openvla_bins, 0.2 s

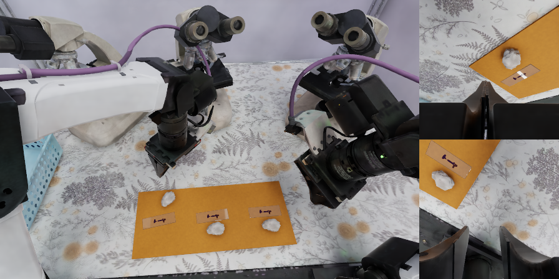R 216 101 478, -22 33 92, 77 -51 37, 39. L -108 72 566, -9 57 82, 75 58 -32, 0. Camera 571, -1 -61 -79

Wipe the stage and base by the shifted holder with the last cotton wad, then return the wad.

128 128 128 128 128 128 114 130 132 129 122 125 125 1
